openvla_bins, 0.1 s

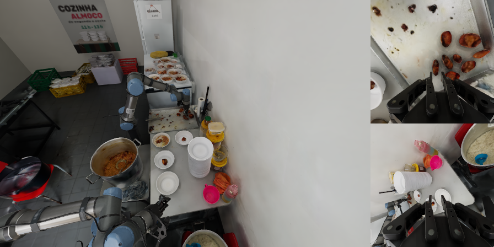R -93 399 700, 38 11 92, -34 94 3, 28. L 11 -98 1548, 0 68 74, 32 -70 64, 26. Camera 1149, 0 -68 -73

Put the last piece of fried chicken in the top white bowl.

128 128 128 128 128 128 81 128 134 135 128 128 128 77
